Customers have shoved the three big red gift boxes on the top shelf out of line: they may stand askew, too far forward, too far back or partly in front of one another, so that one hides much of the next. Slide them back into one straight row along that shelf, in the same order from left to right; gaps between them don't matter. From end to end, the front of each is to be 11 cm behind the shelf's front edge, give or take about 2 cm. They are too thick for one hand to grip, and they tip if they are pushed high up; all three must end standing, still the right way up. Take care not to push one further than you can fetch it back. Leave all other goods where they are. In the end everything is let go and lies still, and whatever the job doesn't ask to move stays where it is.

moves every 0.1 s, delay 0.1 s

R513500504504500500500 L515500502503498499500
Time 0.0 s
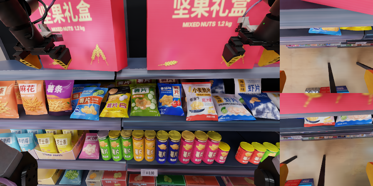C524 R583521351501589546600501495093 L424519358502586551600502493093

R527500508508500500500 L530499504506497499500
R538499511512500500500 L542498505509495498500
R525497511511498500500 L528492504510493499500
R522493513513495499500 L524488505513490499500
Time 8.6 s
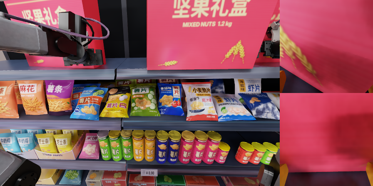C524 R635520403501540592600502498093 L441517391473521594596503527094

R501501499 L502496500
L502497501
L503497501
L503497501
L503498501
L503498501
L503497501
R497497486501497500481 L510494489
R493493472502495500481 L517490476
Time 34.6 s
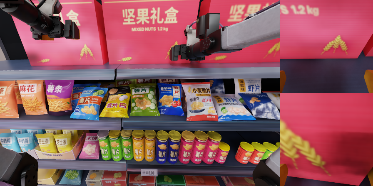C524 R549518408486525596599501514094 L427495384504536593600501496093

R492501495499496499500
R494501497499496499500
R495501498499497500500
R495501498499497500500
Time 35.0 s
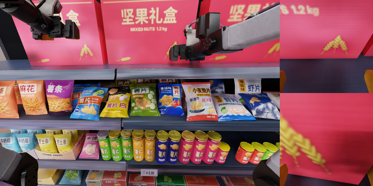C524 R548518407485525596599501515094 L427495384504536593600501496093

R495501498499497500500
R496501499
R496501499
R497501500
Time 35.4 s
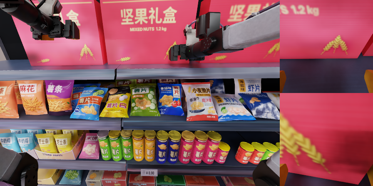C524 R547518406484525595599501517094 L427495384504536593600501496093

R498501500
hold
hold
R504500494 L509511503502498500500
R509498487 L518523506504495500500
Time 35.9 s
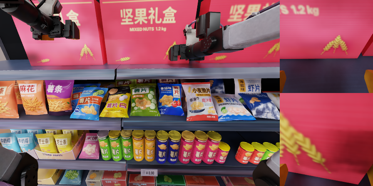C524 R547518406483525595598501518094 L427495385504536593600501495093

R510498486 L516520505505494500500
R521497479500506499500 L515508505510490501500
R533496475500512499500 L511494507515487501500
R537496476500515499500 L511491506516487501500
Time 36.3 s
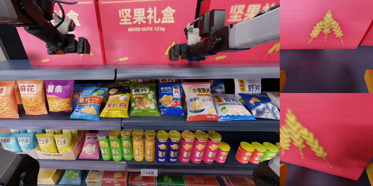C524 R545518400477525594597502523094 L434510387503540592600501496093

R551497482500522499500 L509493510515486500500
R563502489499529499500 L506493513515485500500
R566510494497530498500 L504491512514486499500
R575511499497535499500 L503495515511487499500
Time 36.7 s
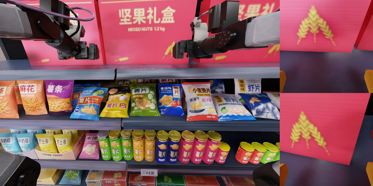C524 R548514392480523595598502520094 L441513390496532595600503504093

R582509503498538499500 L502498517509487499500
R576507503499536499500 L501498515508489499500
R576507509499535499500 L501499513507491499500
R573509514499534499500 L499497512506492499500
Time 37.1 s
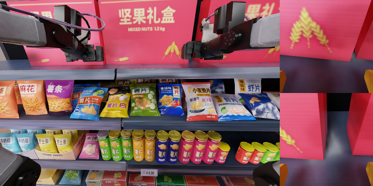C524 R560515393497524597600502503094 L443515395488526596599503511093

R567509515499531499500 L499495510506493499500
R559505519500528499500 L501497511505494499500
R553495520503525499500 L501496511505495499500
R549487517505523499500 L501495509504495499500
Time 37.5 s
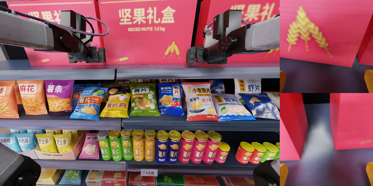C524 R568521397508530595600501491094 L444517399485524596599503515093

R548488517505522499500 L500494509504496499500
R546488516505521499500 L500492509504496499500
R545488517505520499500 L501490510505496499500
R544489513505520499500 L500488508505496499500
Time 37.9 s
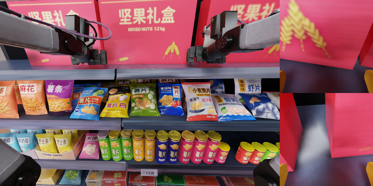C524 R570521401511530595599500488094 L444519401483525595599504516093

R543489512506520499500 L500485507506496499500
R542489513506519499500 L500482507506497499500
R542489515506519499500 L500482509506497499500
R542490516505519499500 L500483510505497499500
